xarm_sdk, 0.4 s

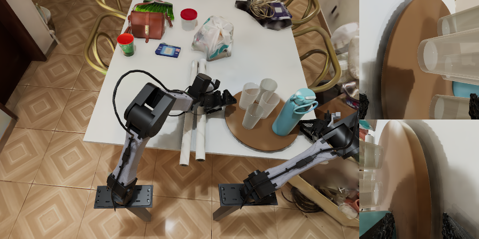R 275 -504 36, 68 57 -45, -15 -50 -85, 46. L 370 -189 62, 14 -87 -48, -19 -50 85, 94. Camera -159 36 842, 50 -2 -86, -2 -100 1
right.set_servo_cartesian([274.7, -504.1, 35.8, -118.0, -14.9, -42.3])
right.set_gripper_position(416)
left.set_servo_cartesian([370.4, -188.7, 62.5, 119.5, -13.7, 1.7])
left.set_gripper_position(850)

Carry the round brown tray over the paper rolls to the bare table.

right.set_servo_cartesian([274.4, -505.3, 36.5, -118.3, -14.8, -42.0])
right.set_gripper_position(414)
left.set_servo_cartesian([368.4, -186.6, 57.5, 120.4, -12.5, 1.5])
